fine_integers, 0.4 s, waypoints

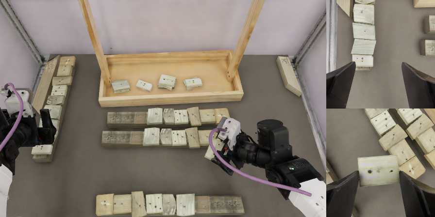R 256 -156 158, 46 68 -57, 86 -51 8, 66. L 304 386 196, 76 2 -65, 2 -100 0, 80. Camera -20 6 875, 51 1 -86, 1 -100 -1
25582,-15579,15774,-21346,-12717,-11719,6576,30401,38604,19583,-28379,-327,-13136,7986

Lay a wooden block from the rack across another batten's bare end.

16366,-14076,14246,-18946,-15155,-9719,2444,30399,38604,19583,-28380,-327,-13136,8048
